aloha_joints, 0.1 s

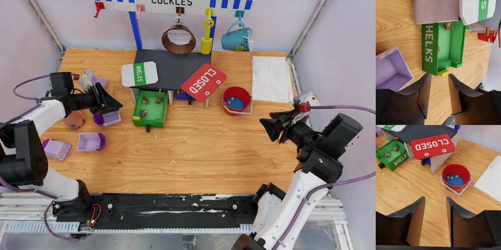R joints -39 37 45 -40 -67 -31, 221 -289 261, 82 53 -21, 54 -84 0, 33. L joints 8 90 51 -12 45 -23, 352 222 108, 52 -65 -56, -1 -66 76, 30. Camera -112 -39 855, 46 -1 -89, 0 -100 2
[0.136, 1.571, 0.881, -0.211, 0.793, -0.393, 0.35, -0.676, 0.653, 0.785, -0.706, -1.177, -0.547, 0.39]

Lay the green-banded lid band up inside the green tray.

[0.278, 1.907, 1.155, -0.157, 1.267, -0.458, 0.36, -0.676, 0.653, 0.785, -0.706, -1.177, -0.547, 0.40]
